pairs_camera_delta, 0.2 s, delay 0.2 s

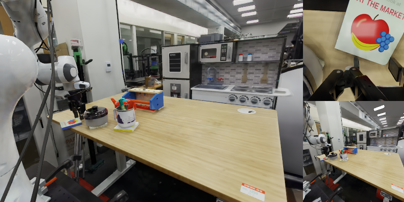R -426 96 908, 6 96 29, -84 -11 54, 54. Camera 348, -6 -96 -29

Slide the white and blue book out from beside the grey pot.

position x=+4 y=-5 z=-5 rotation rx=+0.0 ry=-0.4 rz=-1.1 grip=+1
